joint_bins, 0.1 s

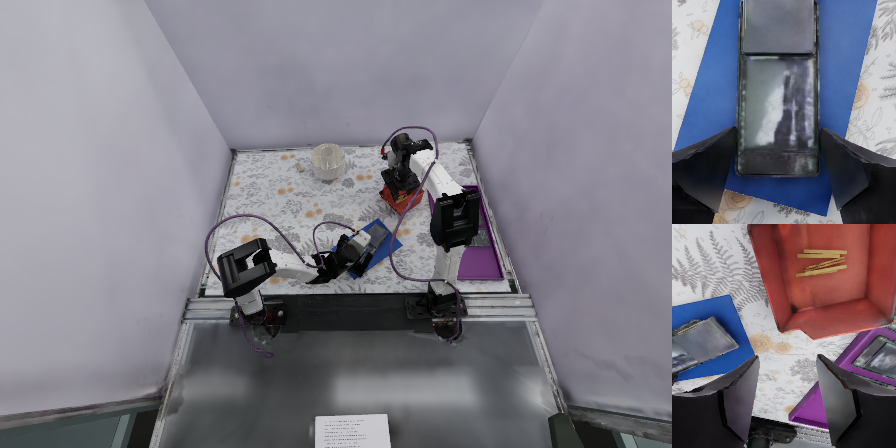R joints 12 113 101 -65 -2 -11, 387 -224 132, 23 7 -97, 39 -92 2, 52. L joints -69 100 40 20 -22 -16, 196 -53 24, 61 -54 -59, -67 -74 0, 76. Camera -179 -20 952, 49 4 -87, -3 -100 -6

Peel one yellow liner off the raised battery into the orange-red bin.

125 139 141 128 127 128 129 128 128 128 129 128 128 158
